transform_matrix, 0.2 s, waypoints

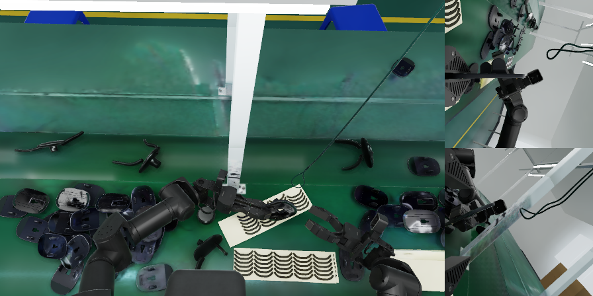R 354 -318 167, 49 87 4, 66 -34 -67, 93. L 367 -194 127, -29 -96 -4, -91 26 31, 7. Camera 57 -32 1223, 45 0 -89, 2 -100 1
right matrix: 0.573 0.657 0.490 0.354 -0.354 -0.341 0.871 -0.318 0.740 -0.672 0.037 0.167; gripper: 0.093
left matrix: 0.287 -0.913 -0.288 0.367 -0.124 0.263 -0.957 -0.194 0.950 0.310 -0.038 0.127; gripper: 0.007

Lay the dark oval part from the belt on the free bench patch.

right matrix: 0.668 0.586 0.460 0.348 -0.219 -0.436 0.873 -0.329 0.712 -0.683 -0.163 0.172; gripper: 0.094
left matrix: -0.030 -0.962 -0.271 0.364 -0.112 0.273 -0.955 -0.201 0.993 0.002 -0.116 0.130; gripper: 0.000
